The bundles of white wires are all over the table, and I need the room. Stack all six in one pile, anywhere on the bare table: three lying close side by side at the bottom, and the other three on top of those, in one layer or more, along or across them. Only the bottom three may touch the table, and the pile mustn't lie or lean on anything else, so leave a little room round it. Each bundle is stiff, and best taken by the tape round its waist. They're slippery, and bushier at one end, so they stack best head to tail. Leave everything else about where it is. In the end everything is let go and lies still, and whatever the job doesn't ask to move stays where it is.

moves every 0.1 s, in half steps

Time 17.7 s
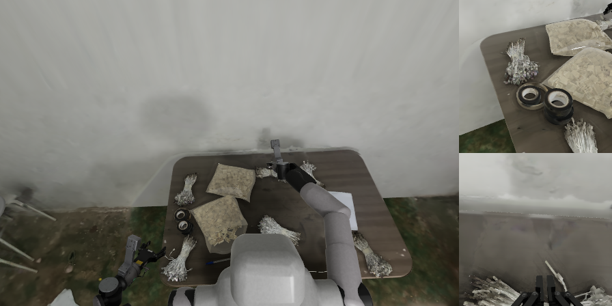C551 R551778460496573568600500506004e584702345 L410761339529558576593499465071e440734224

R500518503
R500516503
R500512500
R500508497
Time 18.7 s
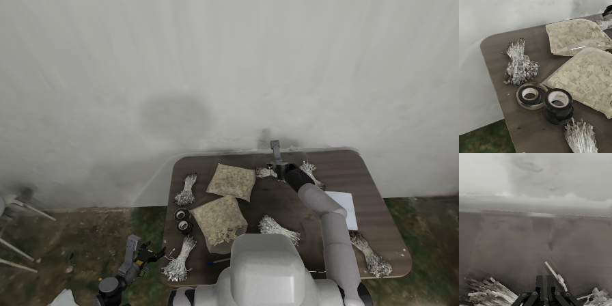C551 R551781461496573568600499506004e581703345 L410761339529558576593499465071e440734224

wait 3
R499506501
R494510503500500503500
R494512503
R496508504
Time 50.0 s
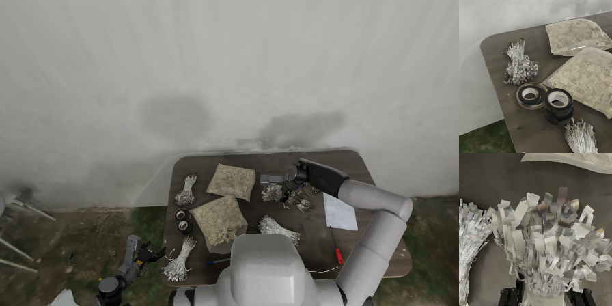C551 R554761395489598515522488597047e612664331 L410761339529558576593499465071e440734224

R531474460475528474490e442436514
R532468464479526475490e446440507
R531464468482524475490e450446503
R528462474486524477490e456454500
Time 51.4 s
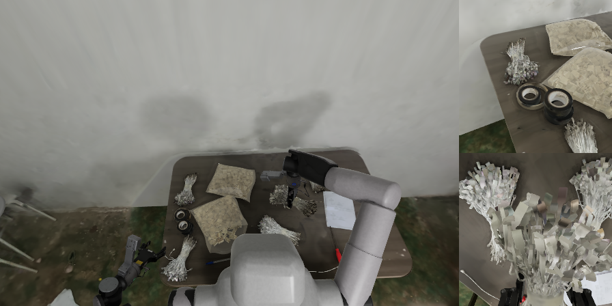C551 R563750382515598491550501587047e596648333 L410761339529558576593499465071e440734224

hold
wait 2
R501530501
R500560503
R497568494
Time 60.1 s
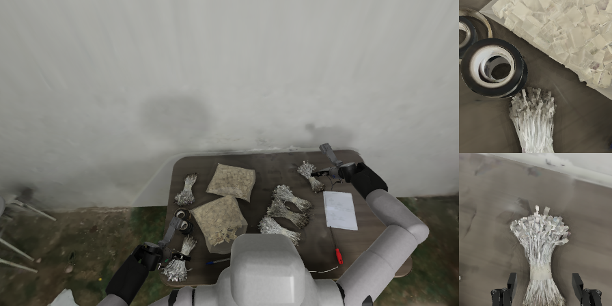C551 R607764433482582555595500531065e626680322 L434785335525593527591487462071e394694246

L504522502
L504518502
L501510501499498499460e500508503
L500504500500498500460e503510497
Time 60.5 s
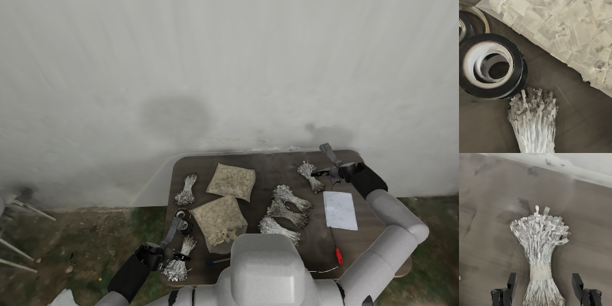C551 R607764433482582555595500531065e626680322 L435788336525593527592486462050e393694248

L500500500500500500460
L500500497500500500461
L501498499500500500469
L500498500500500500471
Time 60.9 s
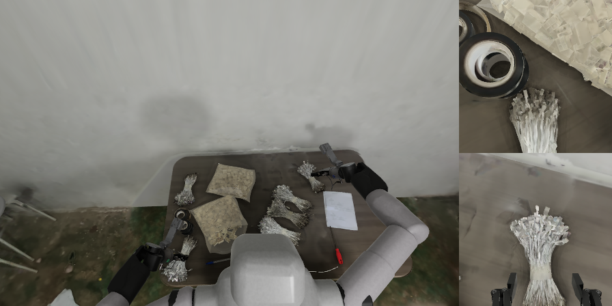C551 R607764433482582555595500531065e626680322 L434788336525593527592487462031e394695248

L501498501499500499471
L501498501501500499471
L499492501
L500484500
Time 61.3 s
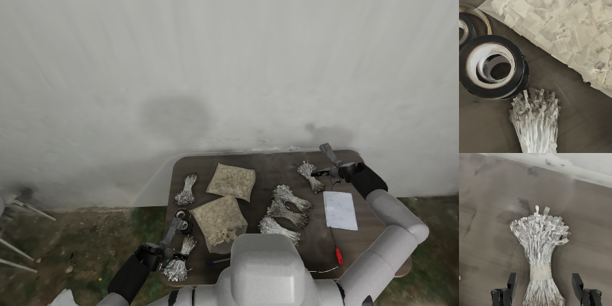C551 R607764433482582555595500531065e626680322 L434787336525593527592487462031e394695247

L501468499
L501456499
L501432501
L501414501
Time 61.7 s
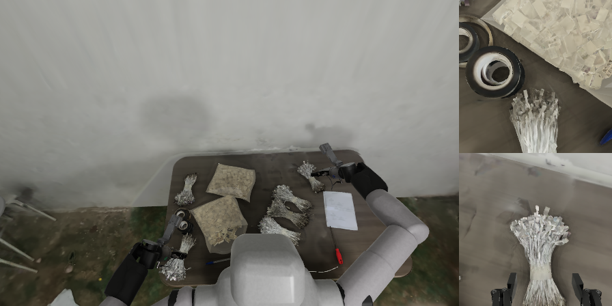C551 R607764433482582555595500531065e626680322 L435777335525593526592486462031e396696243

L512424524504490493490
L523444544507480487490
L520468539507486490490e490490521
L514484523504496496490e485466519
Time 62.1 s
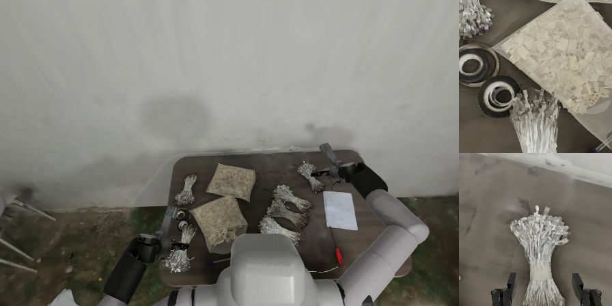C551 R607764433482582555595500531065e626680322 L438767341528590532594481471031e396698243

L507496507
L506498506499500499490
L505496509
L507494510503500497490
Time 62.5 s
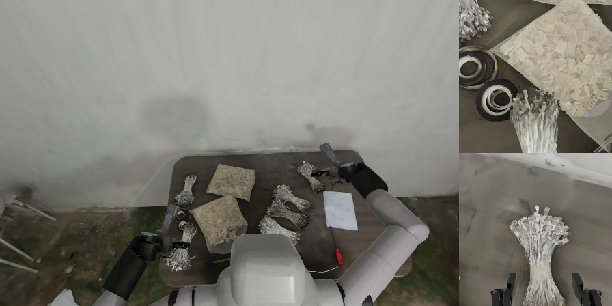C551 R607764433482582555595500531065e626680322 L439766343529590532594480471031e394695246

L507494510
L507496507e494486508
L507496507e494484511
L504498504500498500490
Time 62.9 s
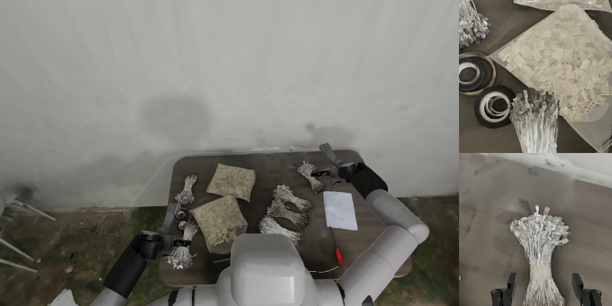C551 R607764433482582555595500531065e626680322 L440765344529590533594480471031e394694248

L504498507
L506496506
L507496507
L505496509501500499490
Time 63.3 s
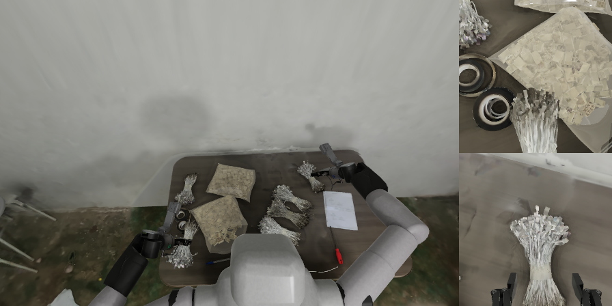C551 R607764433482582555595500531065e626680322 L441764345529590533594480472031e393693249

L505496509
L506496506
L506496506501500499490
L503498506
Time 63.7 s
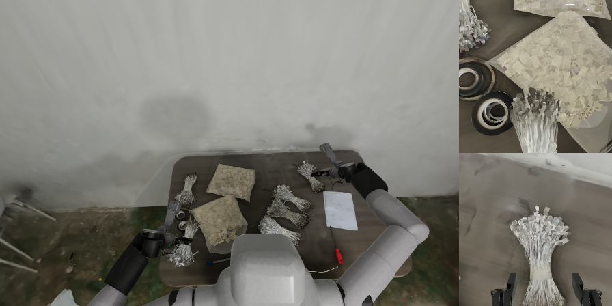C551 R607764433482582555595500531065e626680322 L442764346530589534594479472031e393693250

hold
hold
hold
Le500502500
L501498504501498499490e500506500
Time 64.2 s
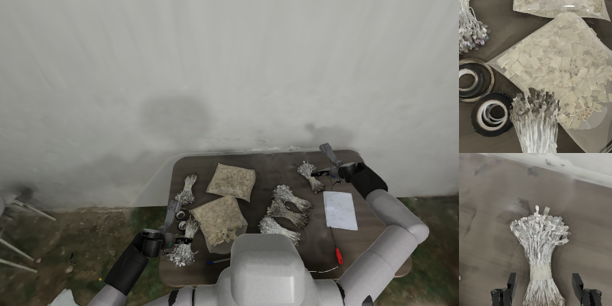C551 R607764433482582555595500531065e626680322 L442764347530589535594479472031e393694250

L504494507503496497490e503510500
L508492512502494496490e503516500
L511490514503494494490e503522503
L514486520506494494490e504528504
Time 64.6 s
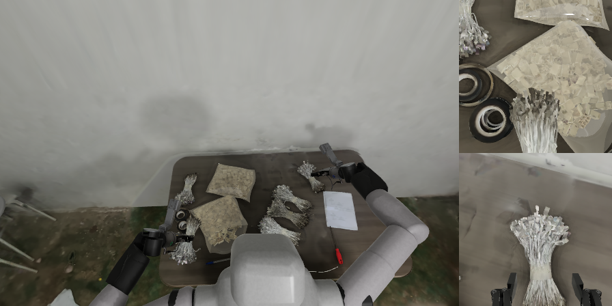C551 R607764433482582555595500531065e626680322 L444762349531587537594477475031e393697250

L516484523504494493490e506532506
L523480525506496492490e505536511
L526478528507496490490e507538513
L532476528507496490490e507542519
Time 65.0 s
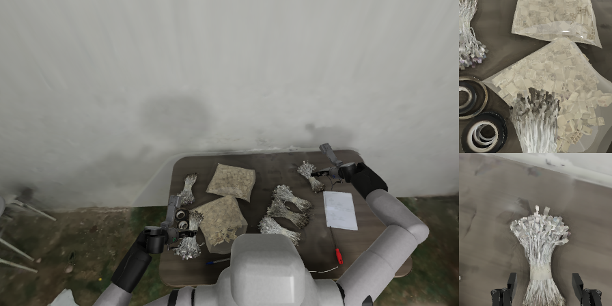C551 R607764433482582555595500531065e626680322 L448759354534584541594473477031e394704253

L539472529506498492490e506544527
L546468531507500490490e508544534
L551464531507502490490e507542540
L556462530507506490490e507540545
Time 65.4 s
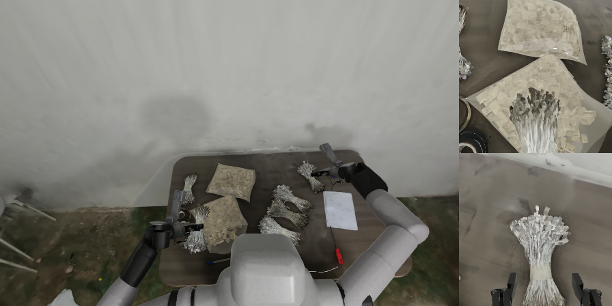C551 R607764433482582555595500531065e626680322 L457754359539581544592469476031e395712259

L559458530507510493490e508538553
L559456527509510495490e508534558
L560454526510512496490e510528560
L562454521509514497490e508520564
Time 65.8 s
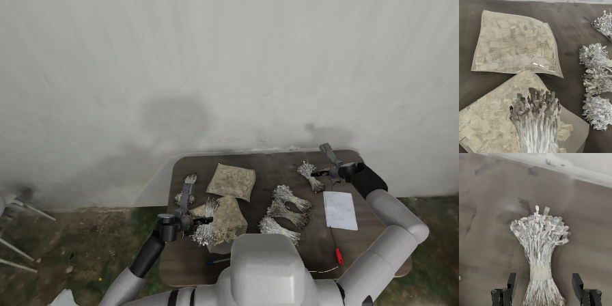C551 R607764433482582555595500531065e626680322 L468746364545578544589467468031e397717270

L562454519508516500490e508514567
L556454516510516505490e508508567
L553456513510516505490e508502567
L549458508510516507490e508496564
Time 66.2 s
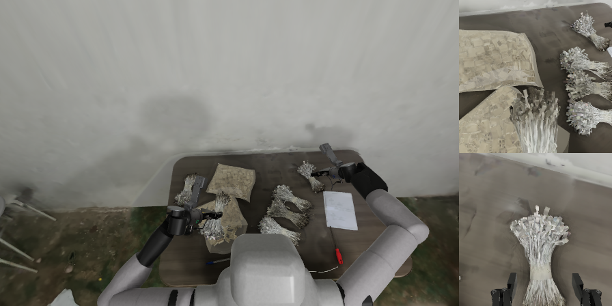C551 R607764433482582555595500531065e626680322 L478738366547577544586472458031e398719283

L545462504510516507490e508492561
L541462505511516509490e508488555
L534468504510514510490e507486551
L528472501508512509490e507484545
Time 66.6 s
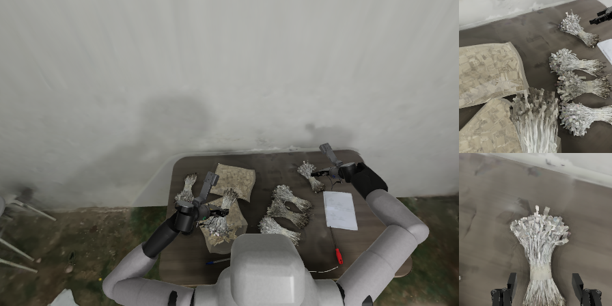C551 R607764433482582555595500531065e626680322 L485732367546577544583480448031e399716293

L524476499507512507490e505484537
L518482499505510509490e505486531
L513486502504506507490e504490524
L510490502e502494514
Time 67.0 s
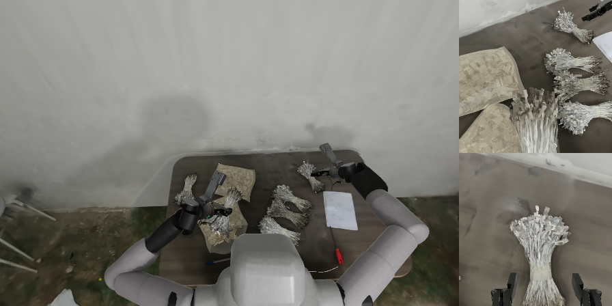C551 R607764433482582555595500531065e626680322 L488729367544578544581486444031e400714298

L504494502e501498504
hold
hold
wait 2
L506500503e504506504
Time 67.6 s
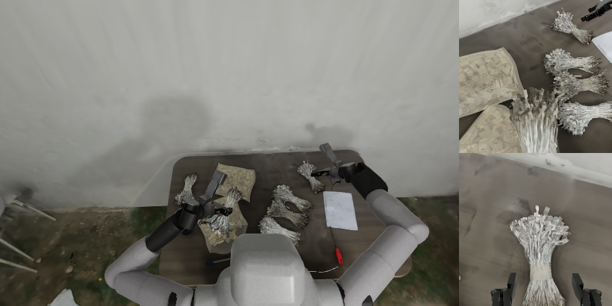C551 R607764433482582555595500531065e626680322 L488729367544578544581486443031e401714300

L519506512496498493490e514514515
L542516521490498487490e527522532
L563526531485496484490e543528548
L585534535479498484490e559530565
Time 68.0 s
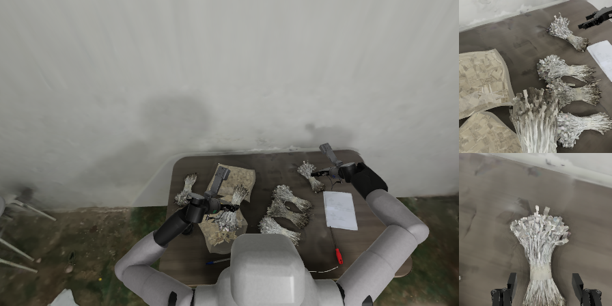C551 R607764433482582555595500531065e626680322 L497733372550578539581475447031e407718306

L607544534476498487490e574530576
L627552529475500491490e591524582
L642560517476502495490e604518583
L651564503477504502490e614506579
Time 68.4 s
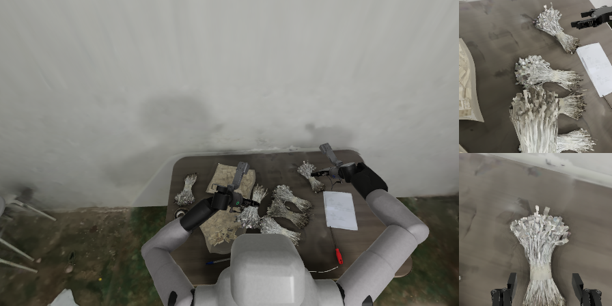C551 R607764433482582555595500531065e626680322 L522744377554580526580462454031e425722322

L655568489480506511490e621494575
L649566480485506517490e627484567
L636564475492506521490e626476554
L618560474501506524490e620470543
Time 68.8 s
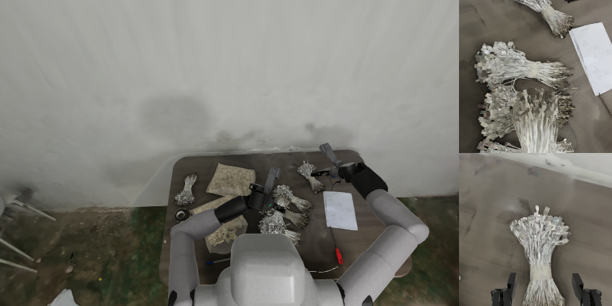C551 R607764433482582555595500531065e626680322 L550757374544588517583467455031e449719334

L600552474505506526490e611466530
L578542478509504524490e598466520
L560530487511502520490e580470512
L540520493509502516490e558476506
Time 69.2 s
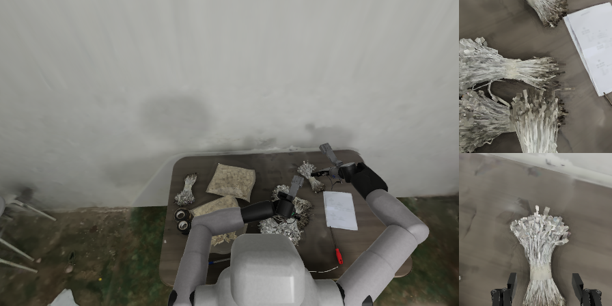C551 R607764433482582555595500531065e626680322 L565765370531593521586482452031e467714338

L523510498507502510490e535486502
L508504500e514494500
hold
hold
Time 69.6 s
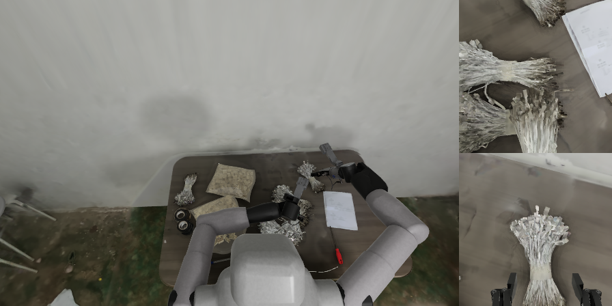C551 R607764433482582555595500531065e626680322 L567766370528593522586486451031e471712339

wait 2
L500512500
L500524500
L500532497
L499536496500498500490e494488506
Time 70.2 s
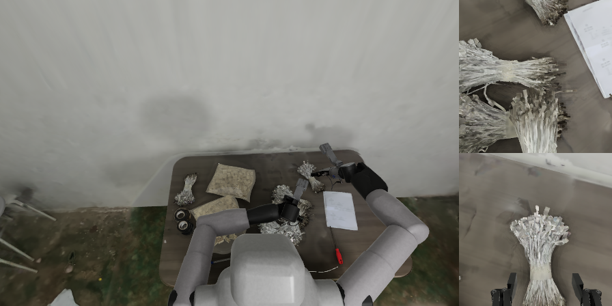C551 R607764433482582555595500531065e626680322 L567770370528593523586486451031e471713338

L497522497e493480510
L493520504
L497524503
L497532500
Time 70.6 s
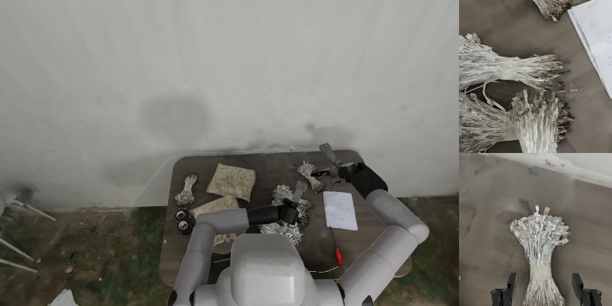C551 R607764433482582555595500531065e626680322 L567774371528593524586487451031e471711339

L499534499
L499522499
L499516496
L502514496
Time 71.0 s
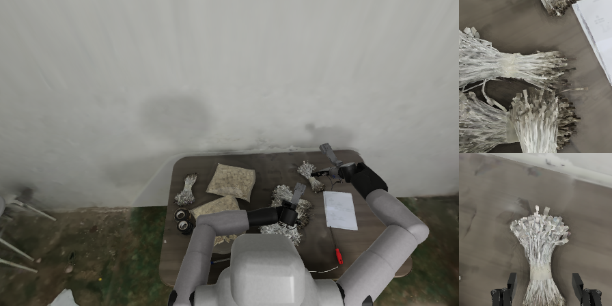C551 R607764433482582555595500531065e626680322 L567778371528593524586487452031e471713338

L502512496499500499520
L500508497499500499520
L500504497500500500517e500492503
L497504497e500492503
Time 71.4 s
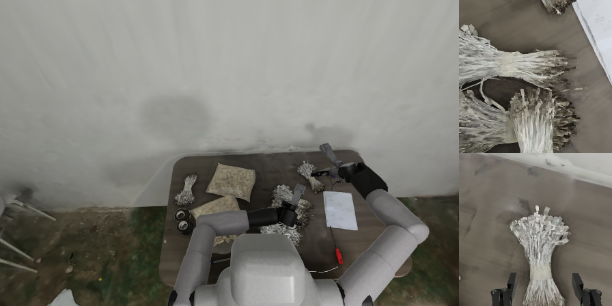C551 R607764433482582555595500531065e626680322 L567779371528593524587486452049e471713338

hold
L500502497
hold
L499484499
L499466499
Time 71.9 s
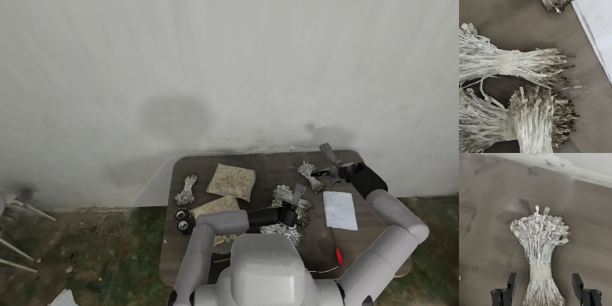C551 R607764433482582555595500531065e626680322 L567779370528593524586486452049e471712339

L500438503500500500520
L501420504500500500520
L467414520501500499513
L431418532
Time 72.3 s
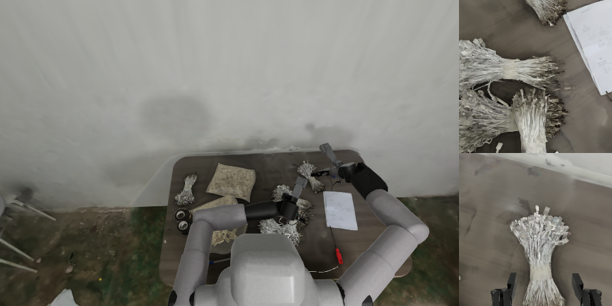C551 R607764433482582555595500531065e626680322 L563763371528593522586486451068e468706341

L443452530
L481480512e480476508
L501498499e497484506
L498500504
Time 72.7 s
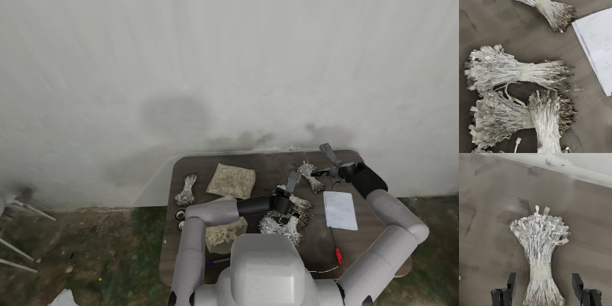C551 R607764433482582555595500531065e626680322 L558759373528593523586486451068e462703342

hold
hold
L490500512501498499500e492500500
L471502542503494494500e470504498
L437504579506488492500e444510496
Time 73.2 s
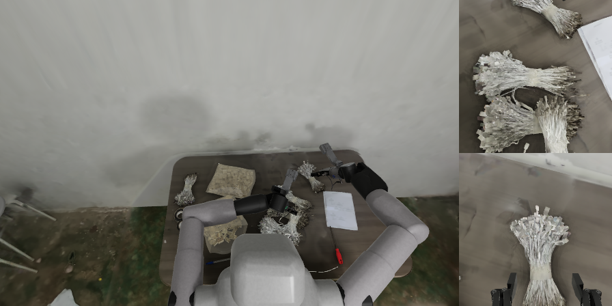C551 R607764433482582555595500531065e626680322 L554759379530592526587485453068e457703342

L398508610507480490500e420516488
L356512630507476490500e399518477
L315518639510474493500e382518466
L274520634511472497500e374514451
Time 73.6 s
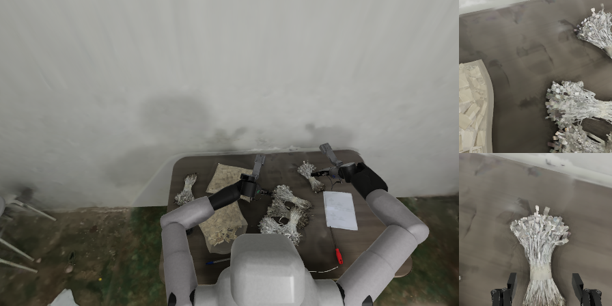C551 R607764433482582555595500531065e626680322 L524761405531587538592483465068e437706337

L242522612510472502500e372510437
L220522586510472507500e375504426
L213518554508472512500e385496416
L221512522504474513500e399490414
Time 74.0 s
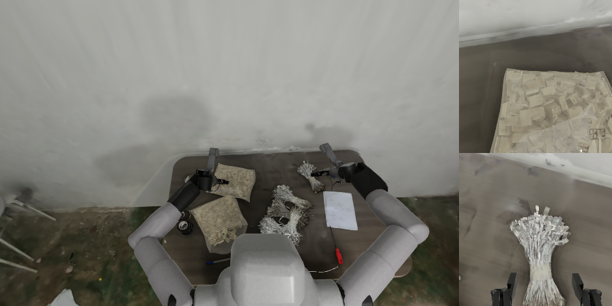C551 R607764433482582555595500531066e626680322 L470764421518586549598491481068e414706323

L247506497502478514500e417484419
L287502481500482514500e435484429
L339500476497486511500e456486445
L406498482498490507500e474490467
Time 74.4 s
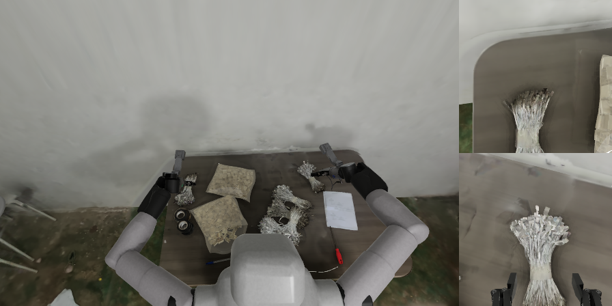C551 R607764433482582555595500531066e626680322 L431764419504587550600500492068e402703310

L462500492e489496486
L494502497
hold
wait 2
L505534509e508510509
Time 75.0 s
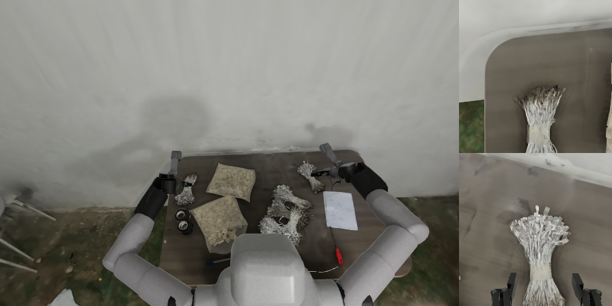C551 R607764433482582555595500531066e626680322 L428764418503586550600501494068e402703309

L509598524500498497500e526530525
L514624520e533538529
L511580503e521524516
L506524500
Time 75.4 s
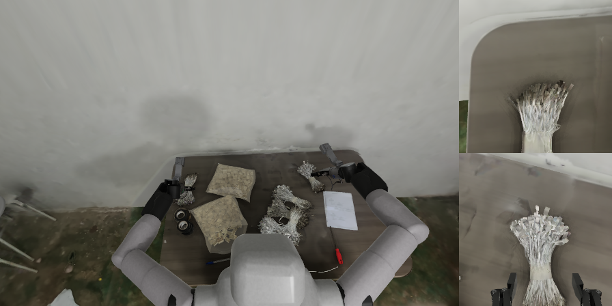C551 R607764433482582555595500531066e626680322 L429781421503587550600499494068e406708313

hold
hold
hold
hold
hold
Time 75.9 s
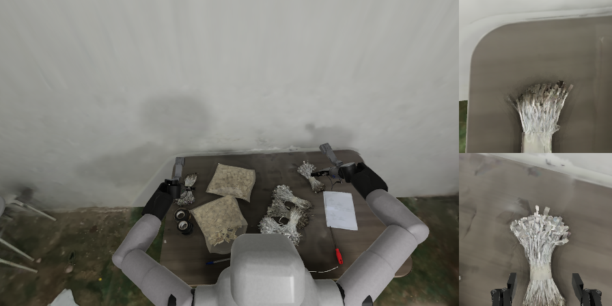C551 R607764433482582555595500531066e626680322 L429781422503587550600499494068e406708313

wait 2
L500510503
L501522507500500503500
L501530507
L504532507
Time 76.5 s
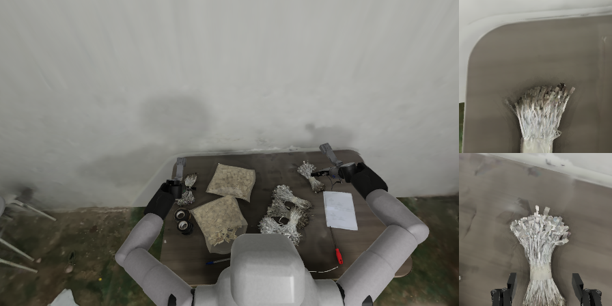C551 R607764433482582555595500531066e626680322 L430784424502586550600500494068e408709314

L501532504
L501526501
L500522500
L499516499500500500460
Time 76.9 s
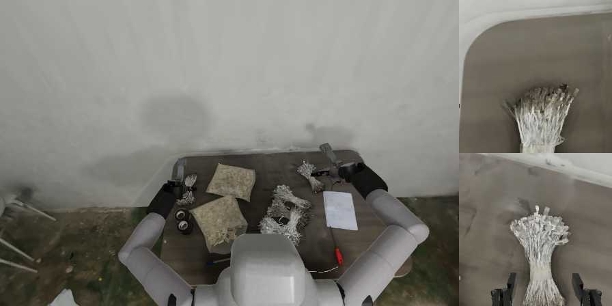C551 R607764433482582555595500531066e626680322 L430787425502586551600500494063e409710316

L500512494499500501460
L500510494497502500460
L502508493497502500461
L502508493497500500465
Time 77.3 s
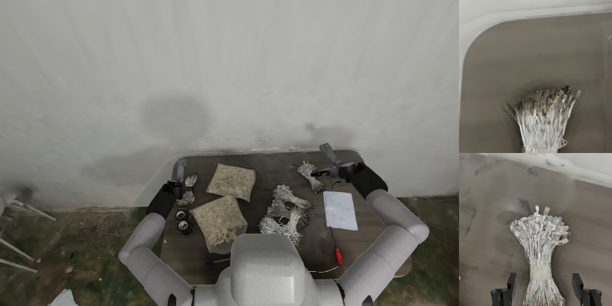C551 R607764433482582555595500531066e626680322 L430788425503586551600500494035e409711316

L499508493497500500466
L500508494497500500467
L500506494499500501467
L500498494
